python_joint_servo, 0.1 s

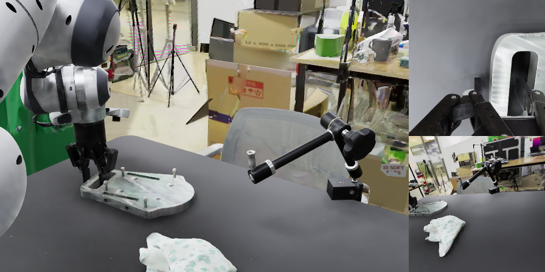R joints 27 62 20 -75 -24 132 -146, 552 483 16, 0 -1 -100, 31 -95 1, 42. Camera -78 -411 566, 71 60 -38, 64 -77 0
arm.servo_j([0.467, 1.075, 0.352, -1.301, -0.417, 2.296, -2.546])
arm.gripper.move(0.042)

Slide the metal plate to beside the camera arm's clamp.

arm.servo_j([0.469, 1.074, 0.351, -1.301, -0.417, 2.296, -2.545])
arm.gripper.move(0.037)
